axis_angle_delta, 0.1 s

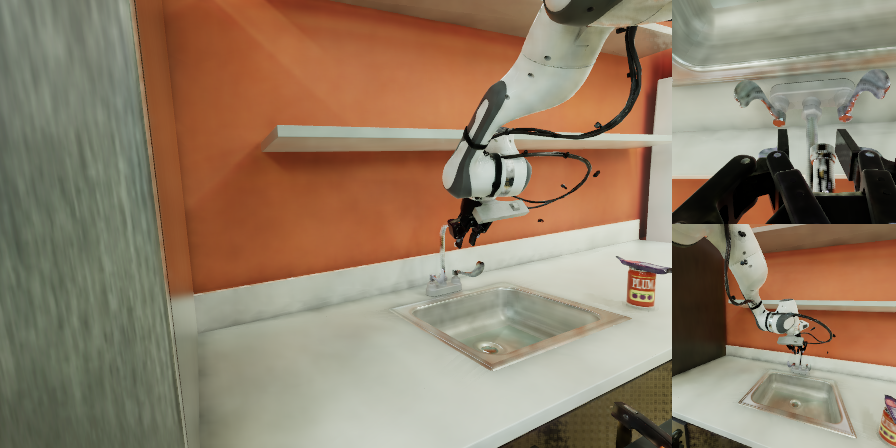R 682 -238 182, 46 -16 -87, 15 98 -10, 37. Camera -62 465 374, 92 -37 -12, -37 -93 -6

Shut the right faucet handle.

position: -1.7 -0.1 0.5; rotation: -0.35 -0.35 0.87 2.3; gripper: 3.6
